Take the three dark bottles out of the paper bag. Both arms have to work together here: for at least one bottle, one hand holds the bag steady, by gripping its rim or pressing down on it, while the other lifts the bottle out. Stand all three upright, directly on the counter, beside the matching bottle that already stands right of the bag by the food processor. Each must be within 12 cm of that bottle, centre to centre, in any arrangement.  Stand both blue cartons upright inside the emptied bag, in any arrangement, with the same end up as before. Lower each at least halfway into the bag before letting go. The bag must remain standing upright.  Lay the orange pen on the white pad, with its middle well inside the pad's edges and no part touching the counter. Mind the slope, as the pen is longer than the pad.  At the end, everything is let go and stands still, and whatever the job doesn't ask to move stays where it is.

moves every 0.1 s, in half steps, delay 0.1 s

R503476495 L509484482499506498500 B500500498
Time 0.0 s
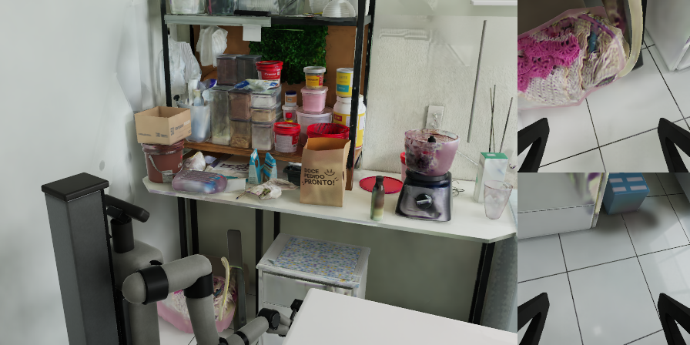C520 R541804632555567549577480440090e460750547 L429807718534568565576521438089e366751620

R510448490500498500500 L526468459497512497500
R516412485501496502500 L540444435496518495500
R521394475500494503500 L546440414491522495500
R524384473500494503500 L545436410491524495500
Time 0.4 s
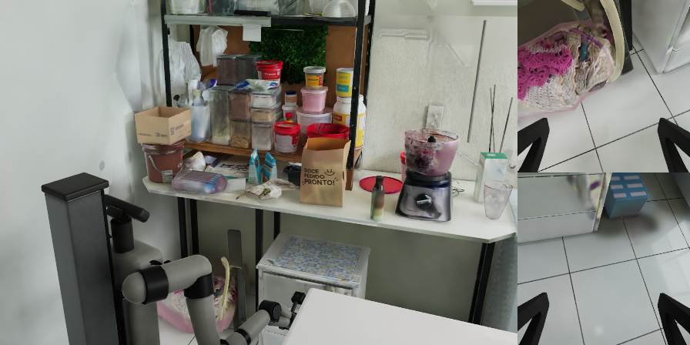C520 R542793630553568551579482441090e462749544 L434797711540567562571520433089e362751619

R521386475500494503500 L545434412492526496500
R521382478500494503500 L546434411492526496500
R519382479500494503500 L546432411492526496500
R522378480500494500500 L546430411491524495500
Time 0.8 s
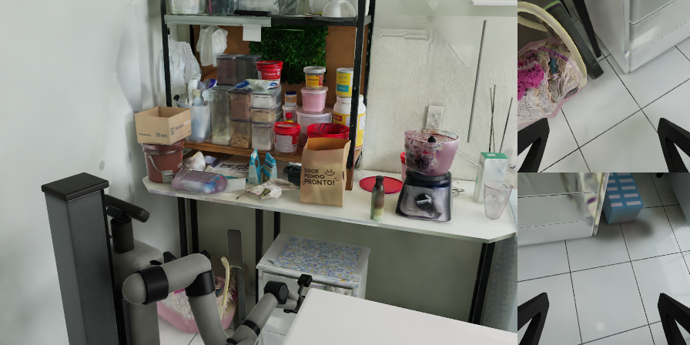C520 R545768625548570553582485445090e470744539 L444781693552569550558515420089e356751618

R521378478500494500500 L545428412492524493500
R519380479501494502500 L548426413492526493500
R519378479501494502500 L550422416493526495500
R518378481501492502500 L549420417493526495500
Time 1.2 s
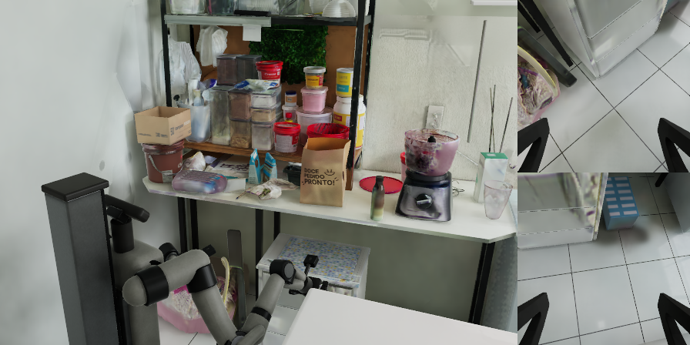C520 R549746621544571555585487448090e480735537 L452767677561570538544509411089e356749620

R519376479500492500500 L549420417494524492500
R519376479498494501500 L550418416494524492500
R519376479500494503500 L549418414492526493500e539482535
R521374478 L545406425495522494500e548474544
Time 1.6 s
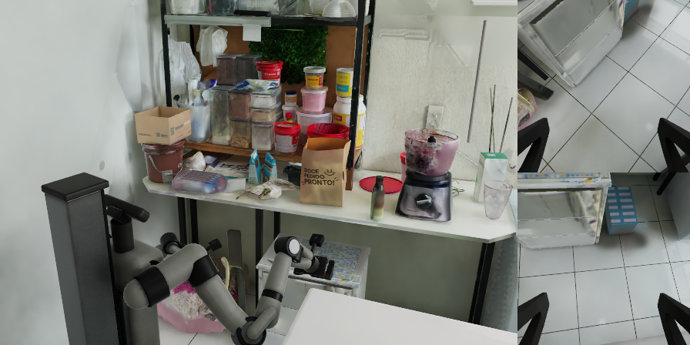C520 R551723618539572558588490454090e490721535 L461752660569569523529503404089e362747625

R521376472500496500500 L539400437498520494500
R526374469499498498500 L534390450498516494500
R526372469499498498500 L525386464500516490500
R510416484 L513422482498504501500
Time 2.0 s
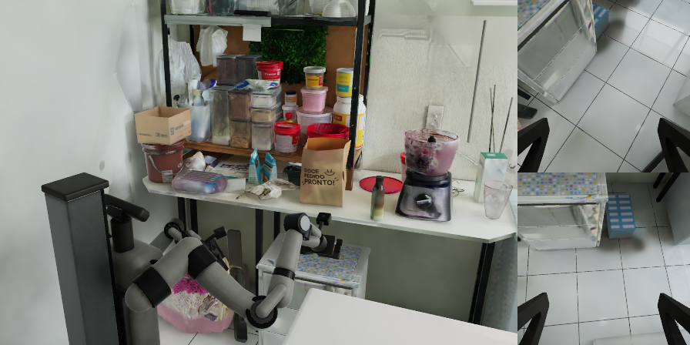C520 R555705613536572559589491456090e496704531 L467735651574566515518501402089e369741631

R512406483500496500500 L505416493500506497500
R505444491e500416474 L502442493498502501500
R508464491e495434475 L501462494498496504500
R510434487499500498500 L502440496500500500500
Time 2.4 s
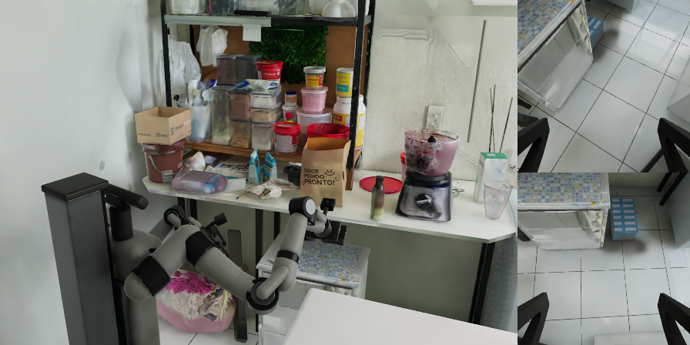C520 R556691612533572561591493459090e497687527 L468722650574565514517502401089e371729633

R509450485 L501446492495500504500
R513408484502498499500 L505416496500506497500
R508430491 L504436492497500503500
R512416483500498503500e500386472 L503416495499504496500
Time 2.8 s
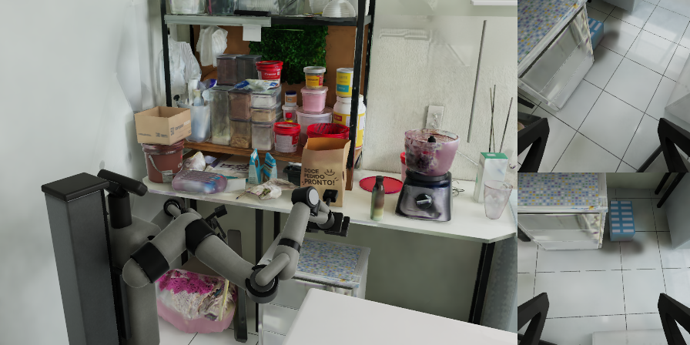C520 R558681609532573560591493459090e497674524 L468711650575565513516502401089e371719633

R507438489e499402473 L502440493498502501500
R515456483 L501464492497498505500
R514428486500500497500 L502438493498502501500
R508452488 L501446494497498503500
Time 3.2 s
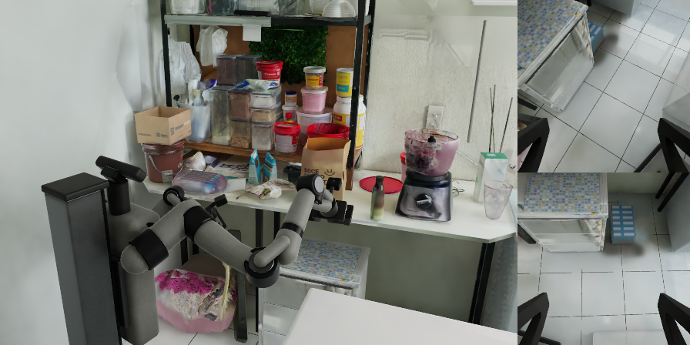C520 R558673608530573562592495461090e497661520 L468703649574566512515501401089e371710633

R513412484500496500500 L503416497500504497500
R510428490e496410483 L502438496500498503500
R513412482e495390481 L502416496500504497500
R508438488 L501440494500500500500
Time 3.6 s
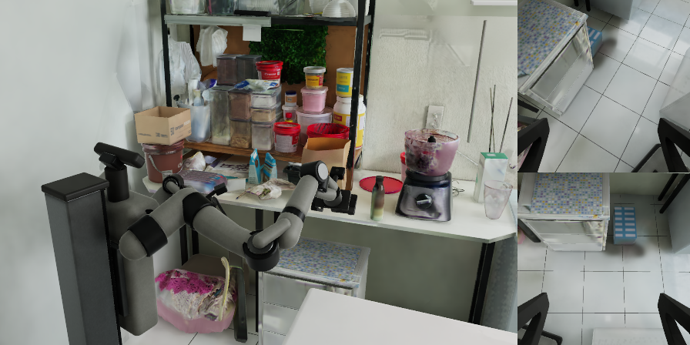C520 R559663606527573563593497464090e496648518 L469692649575565512515501401089e371700634

R511464488 L502464493498496504500
R510436490500498500500 L503440495498502501500
R507450489 L501442492497500503500
R513410484500496500500 L503414500502504496500
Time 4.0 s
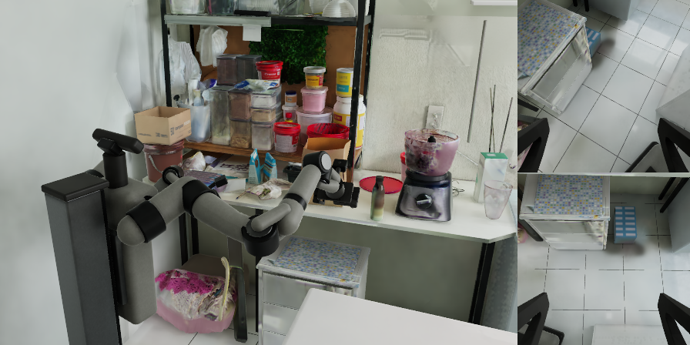C520 R561655604525574562593498464090e496634516 L469681649575566512515501401089e371689633

R510426490 L501440494498498504500
R515412483500498500500 L502418493499506498500
R508438488 L502438493498502501500
R508460491 L501460494498496504500
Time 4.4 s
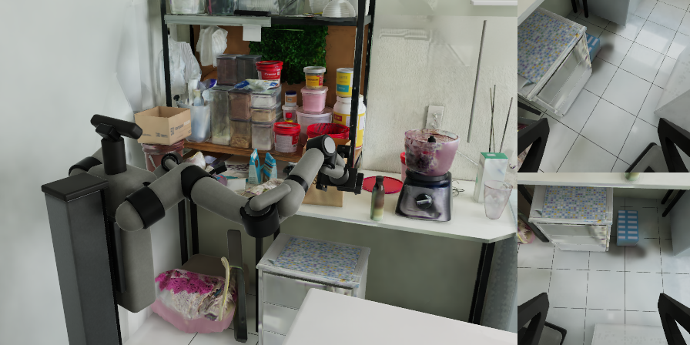C520 R562642602523574563594500467090e495622514 L469669649575565511513501401089e372679634

R510436490500498500500 L502442496500500500500
R505454491 L501448492497500503500
R513412484500498500500 L505416496500504497500
R510428490 L502438493497500503500
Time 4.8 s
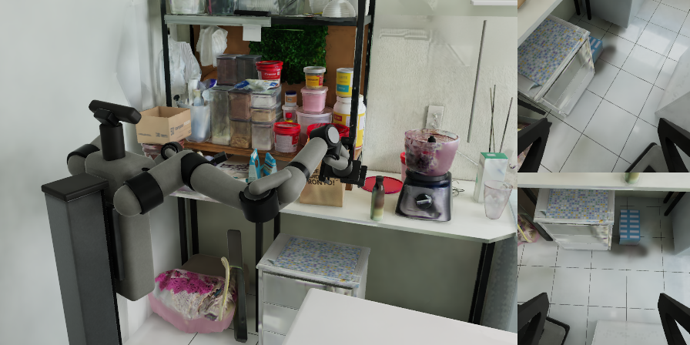C520 R563634601520574564595501469090e495611513 L469661648574566511514501401089e372669634

R511434488 L502440493
R510442490499498498500 L502440496
R505460491 L501456494
R505474493 L501476494
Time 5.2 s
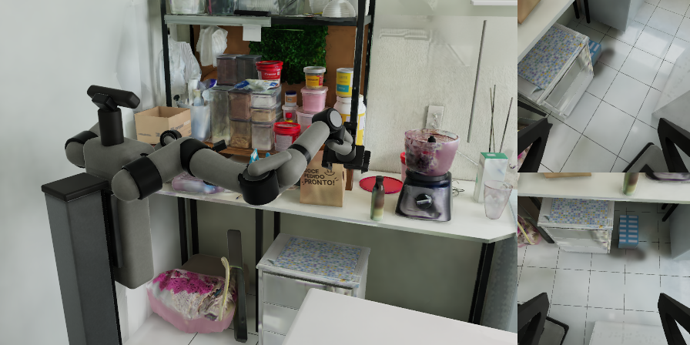C520 R565624599520574565595501470090e494602513 L469651649574566511514501401089e372660634

R502492496 L502492493e502498499
R500494500 L502498496e503510503
L501504494e503514503
L501504494e503516503
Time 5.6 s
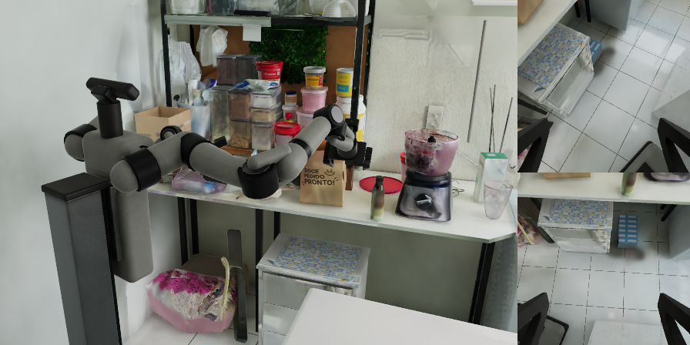C520 R565623599520574564595501469090e494599512 L469650648574567511514501401089e372656633

R500496500 L502502496e503516503
Le502514506
Le502514506
R500496500 Le501514507
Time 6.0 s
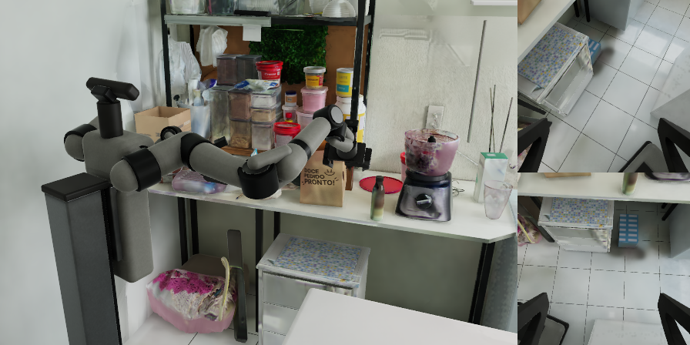C520 R564624599520574564595501470090e494599512 L470650648574567511514500401089e372657633

R500496500 Le501512507
R501496502 Le501514507
Le501514507
Le501512507
Le501512507
Le501512507
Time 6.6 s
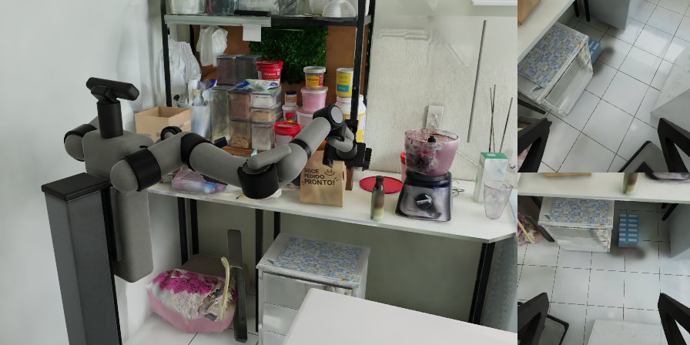C520 R564624599520574564595501470090e494598512 L470651648574567511514500401089e372657633

B505501503
B510503505
B514504507
B517505506
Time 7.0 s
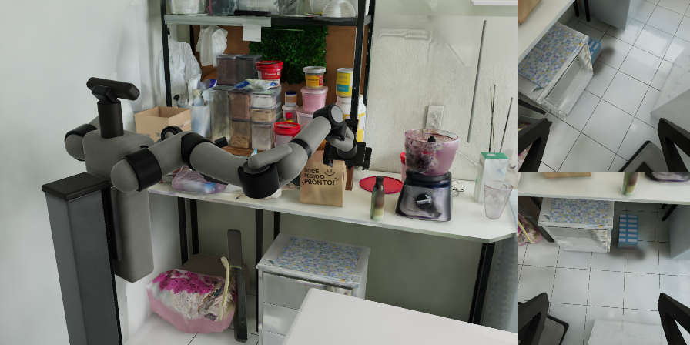C520 R565624600519574564595501470090e495598514 L470651649573567511514500401089e372657634

B518506508
B518506508
B518506508
B518506508
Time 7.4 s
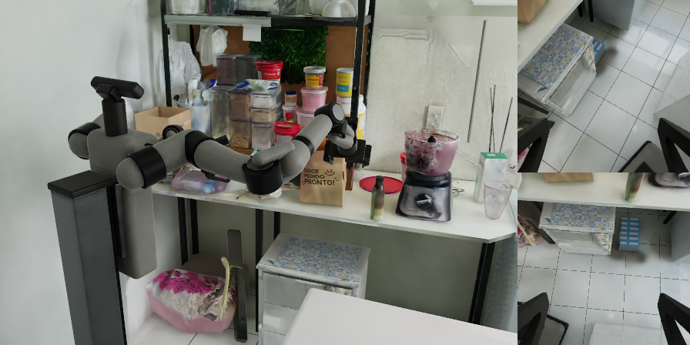C520 R566624608519574564596501472090e498598520 L470651655573567512516500401089e373657638

B519507508
B519507508
B519507507
B518506508
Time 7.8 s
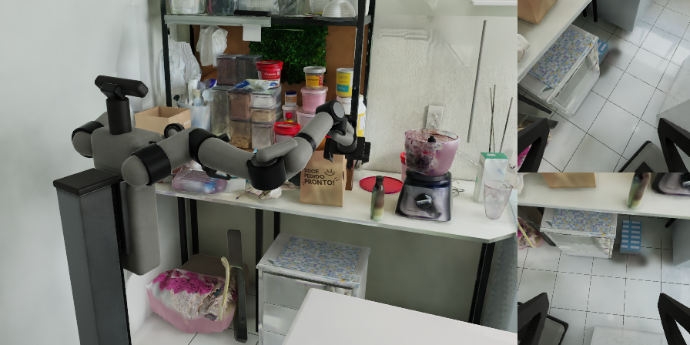C520 R567624615518574565596501473090e500598526 L471651661573567513518500402089e374657642

B518506508
B518506508
B518506508
B518506508
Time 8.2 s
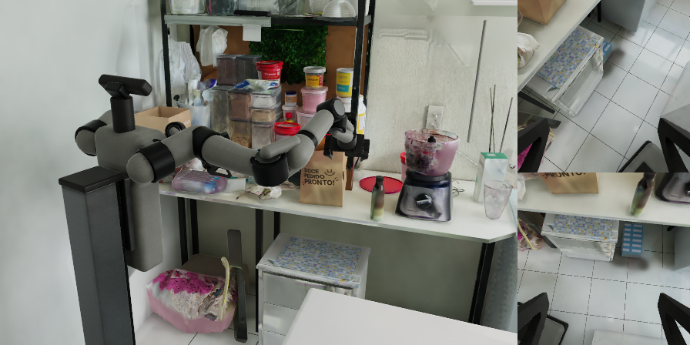C520 R568624621517574565597501474090e502598531 L471651665573567514519500402089e374657646

B518506508
B518506508
B519506508
B519507508
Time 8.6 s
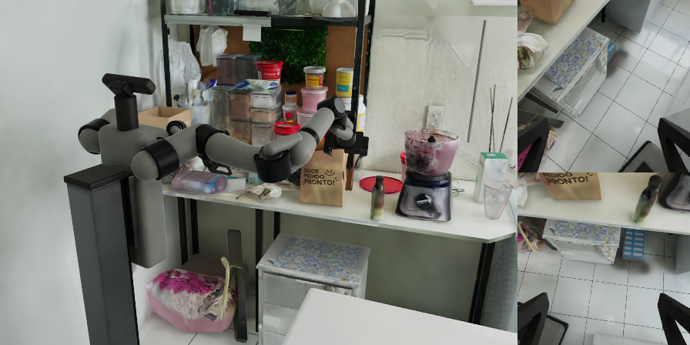C520 R569624629516574565597501476090e504598538 L471651672573567516521500402089e374657651

B519507507
B519507507
B518506508
B518506508
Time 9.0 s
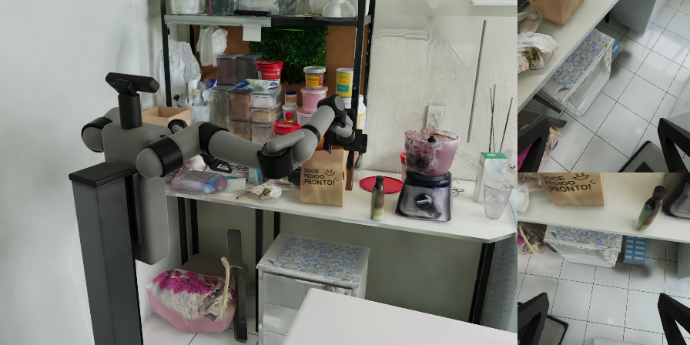C520 R569624637515574565597501478090e506598545 L471651678572567517522500403089e375657655

B518506508
B518506508
B518506508
B518506508
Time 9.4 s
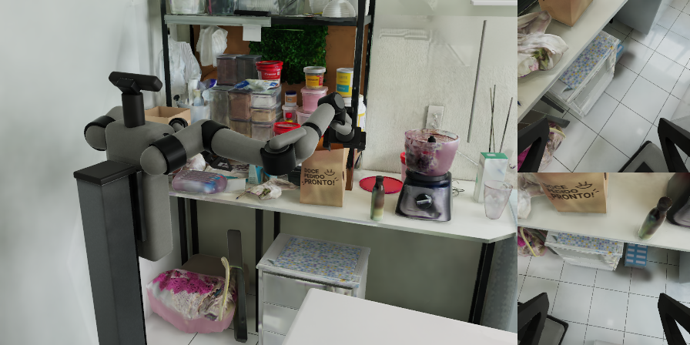C520 R570624644513574566598501479090e508598551 L470651683572567518524500403089e375657659

B518506508
B518506508
B519506507
B519506508
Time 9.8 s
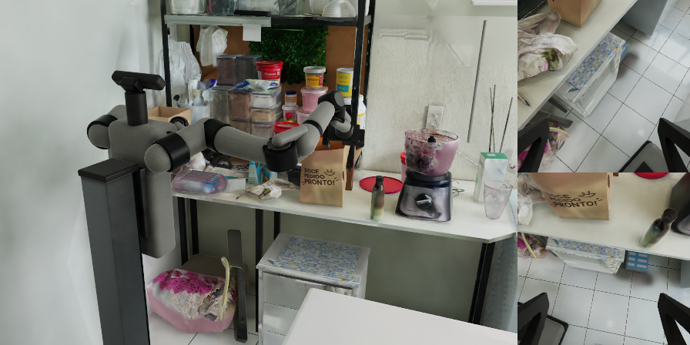C520 R570624651512574566598501481090e510598557 L470651689572567519526500403089e375657663

B519506508
B519507508
B518507508
B518507507
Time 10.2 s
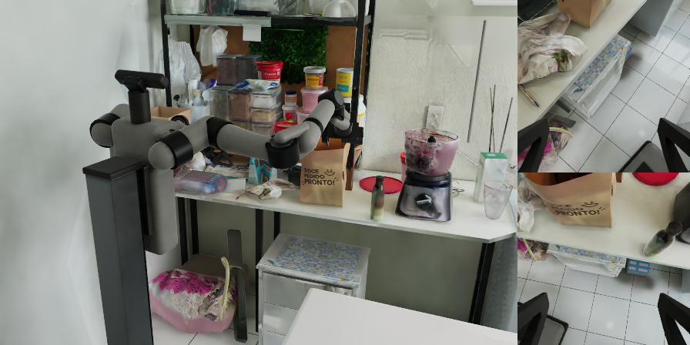C520 R570624659511574566598501483090e512598564 L470651695571567520527500404089e375657667

B518506507
B518506508
B518506508
B518506508
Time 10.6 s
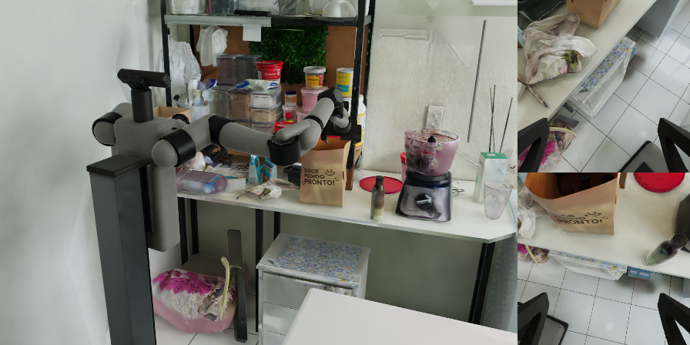C520 R570624666510574566599501484090e514598570 L469651701571567522529500404089e375657672

B519506508
B519506508
B519506508
B518506508
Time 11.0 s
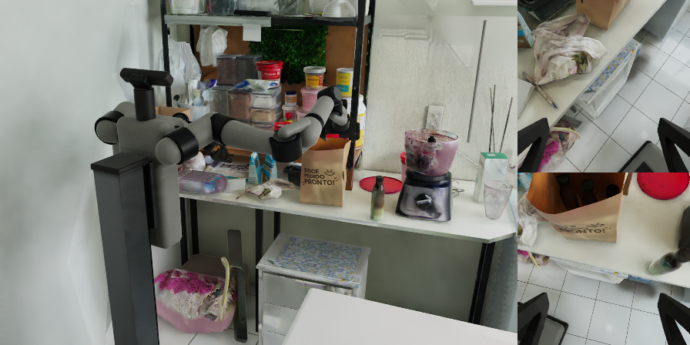C520 R570624674509574566599501486090e515598577 L469651706571567523530500405089e375657676

B518506507
B518506508
B518506508
B519506508
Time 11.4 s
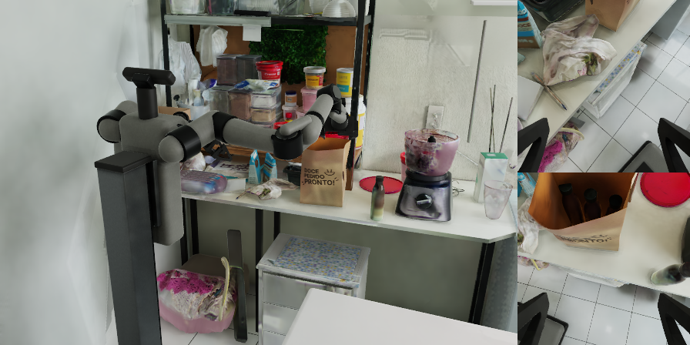C520 R570624681508574567599501487090e517598583 L468651712570567524532500405089e375657680

B519506508
B519506508
B519506508
B518506508
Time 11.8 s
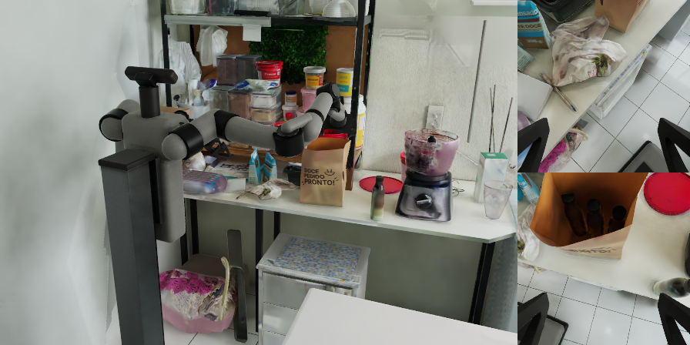C520 R570624687507574567599501489090e518598589 L467651717570567525533500406089e375657684

B518506508
B518506508
B518506508
B519507507
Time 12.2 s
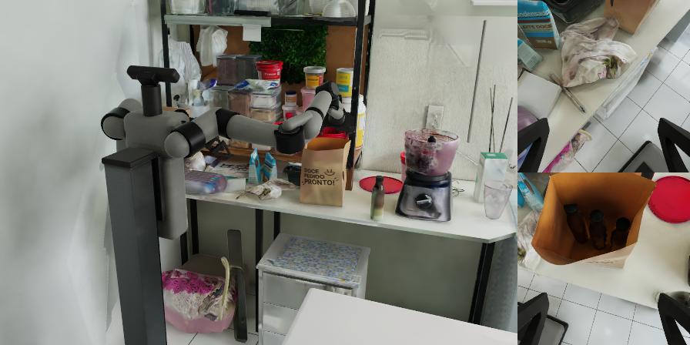C520 R570624696506574567600501491090e519598596 L466651723570567526535500406089e374657688

B519507507
B519507508
B519506508
B518506508
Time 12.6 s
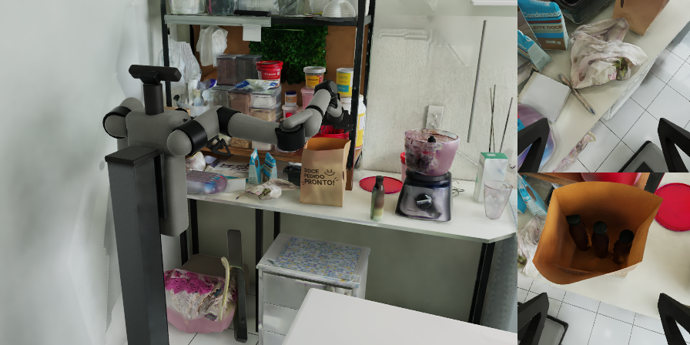C520 R569624703505574567600501492090e520598603 L465651729569567527536500407089e374657693

B518506508
B518506508
B518506508
B514504505
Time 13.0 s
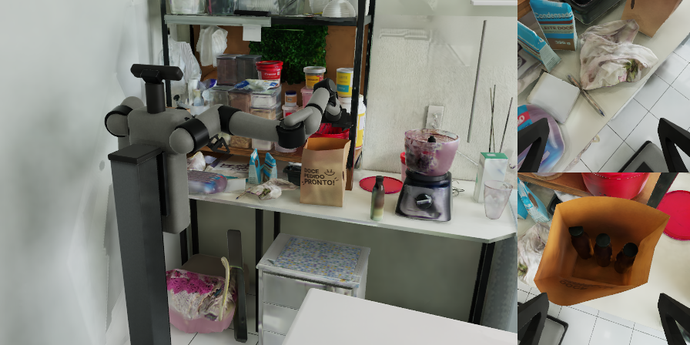C520 R568624710504574567600501494090e521598609 L464651735569567528538500407089e373657697

B509503503
hold
hold
hold
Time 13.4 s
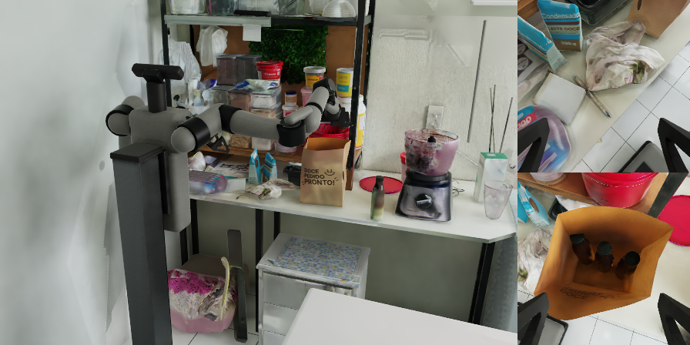C520 R568624713503574567600501494090e522598612 L464651737569567529538500408089e373657699

hold
R510512517496506495460
R519526536491512491460
R517526552492512486466
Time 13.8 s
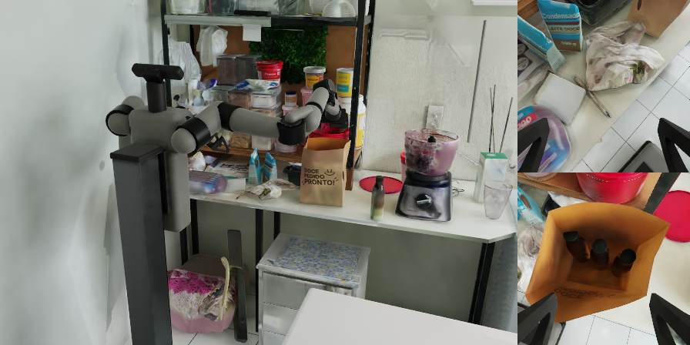C520 R570627714507577564600498491066e522598614 L464651737569567529538500408089e373657699

R516510554496510486486
R513502547497508488500
R510508535497508493500
R504514529496508495500
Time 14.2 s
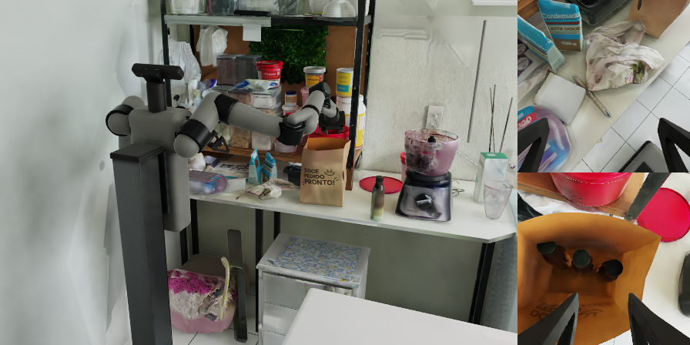C520 R574632724520578559598487484041e522601625 L464651737569567529538500408089e373657699

R504512522497506495500
R504508518498504496500
R504508514497504497500
R504508514
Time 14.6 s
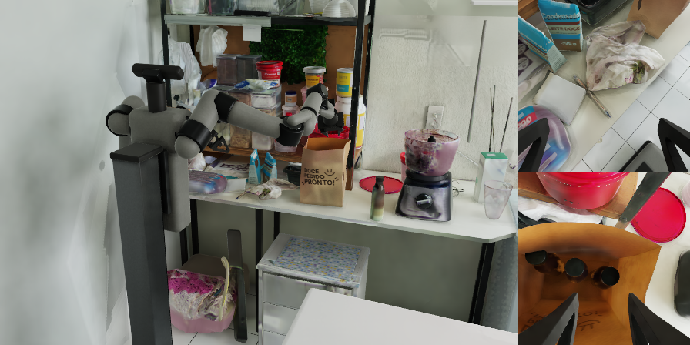C520 R576635727525579556597484480041e521603631 L464651737569567529538500408089e373657699

R502506514497502499500
R503506512498504496500
R499504512
R499504507
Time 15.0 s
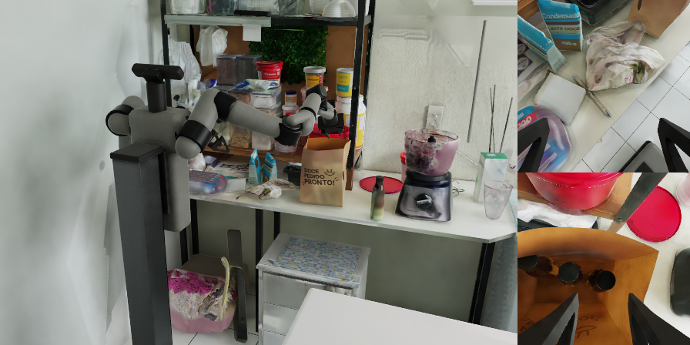C520 R576636730528579555596481479041e521604634 L464651737569567529538500408089e373657699

R499500503
hold
hold
R496500500
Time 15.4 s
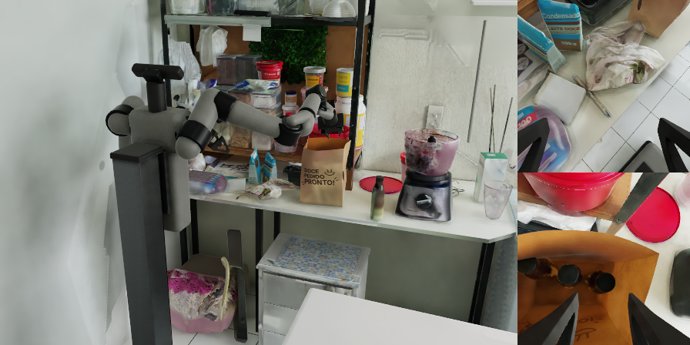C520 R577636730528579555596481478041e520604635 L464651737569567529538500408089e373657699

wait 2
R503508501497508499500
R505514502497516497500
R507520506498526496500
R511520506499530494500
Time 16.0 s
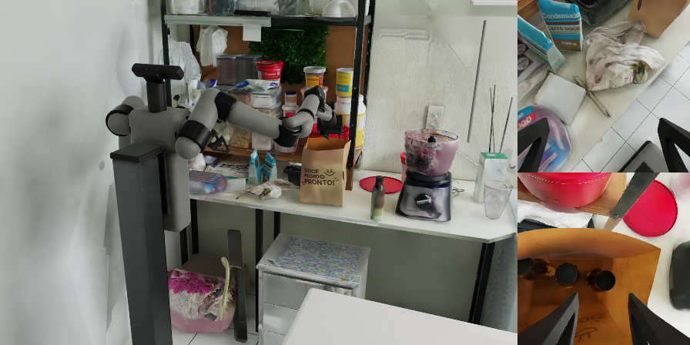C520 R578637730536579550592478469041e519608638 L464651737569567529538500408089e373657699

R507532506498530496500
R503540507497528497500
R505538506497530497500
R509530505499532498500
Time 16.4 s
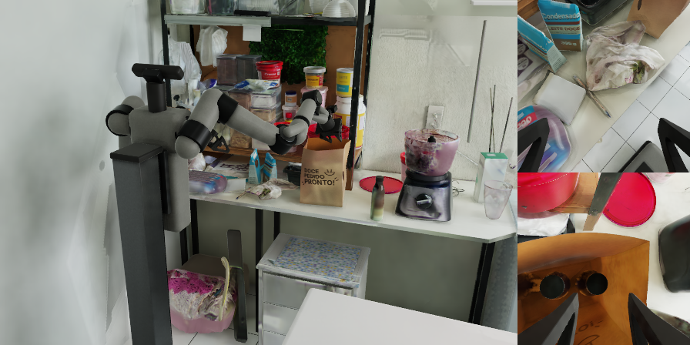C520 R581643731549578540583474450041e515616647 L464651737569567529538500408089e373657699

R505528511503530503500
R501532513507528506500
R502530514509528509500
R503526516510530508500
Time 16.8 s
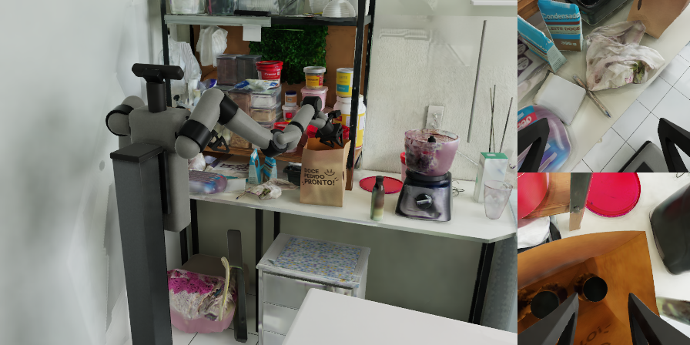C520 R582649732553579531571478433041e509621658 L464651737569567529538500408089e373657699

R503526516510530507500e454506563
R501520522511528506500e450496565
R496524520515524509500
R495526513517524508500
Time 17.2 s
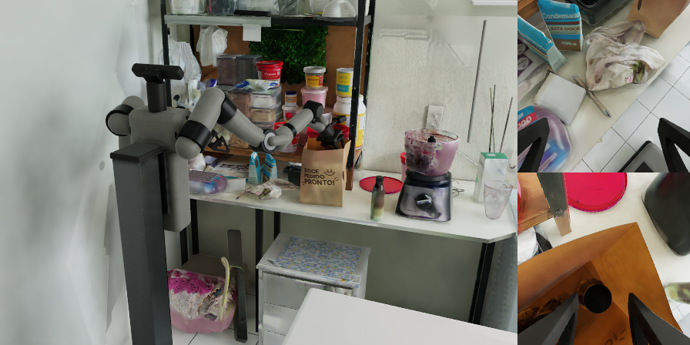C520 R584654734555579525556487418041e501622669 L464651737569567529538500408089e373657699

R501528502516526506500
R500530500516526506500
R495534504513520505500
R498534501511518504500
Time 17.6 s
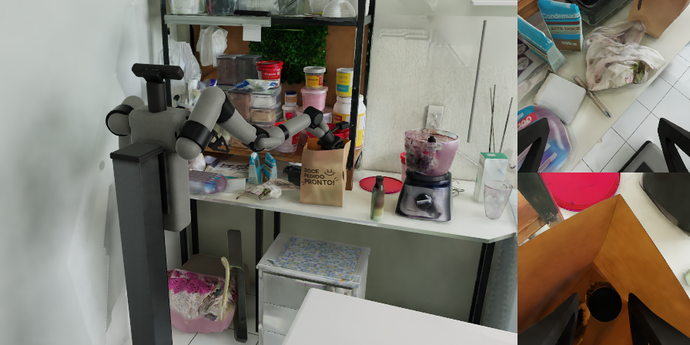C520 R585661733557579524541498409041e494621675 L464651737569567529538500408089e373657699

R502538499505512502500
R505538496
R505520496
R506506495e495490504
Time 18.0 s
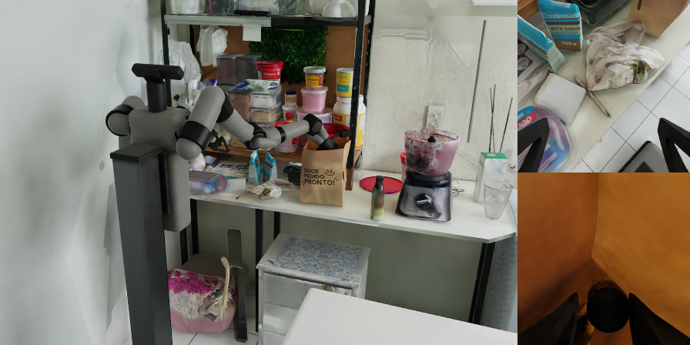C520 R585667733557579523536501407041e492620677 L464651737568567529538500408089e373657699

R503500497e494490507
hold
R499500503503498501460
R501502502503498501460
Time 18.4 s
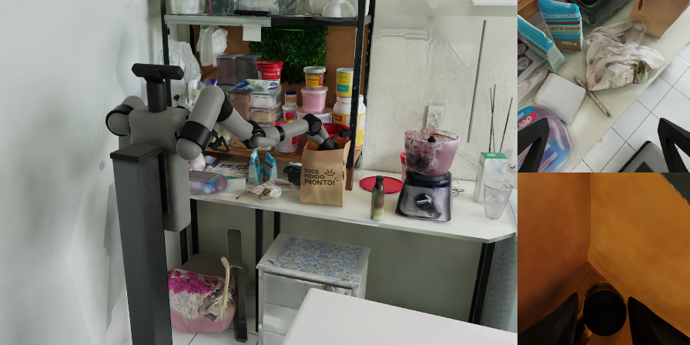C520 R586667732558578522536500407031e491619678 L464651737568567529538500408089e373657699

R502502499500500500471
R500502500500500500471
R500502500500500500471
R496484511500492500490
